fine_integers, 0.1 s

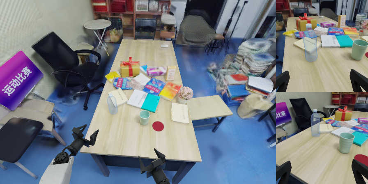R 441 13 216, 90 43 -7, 43 -90 1, 89. L 591 347 221, 90 -42 -10, -42 -91 0, 89. Base. Head 0 44. Camera 156 60 956, 72 0 -70, 0 -100 -1
44149,1288,21607,-20555,-4694,-19109,8942,59058,34696,22093,20934,-4622,18849,8918,0,0,0,0,7736

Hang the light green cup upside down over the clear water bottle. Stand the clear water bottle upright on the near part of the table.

44148,1289,21596,-20564,-4703,-19102,8941,59063,34694,22118,20925,-4624,18866,8918,831,-470,49,0,7736
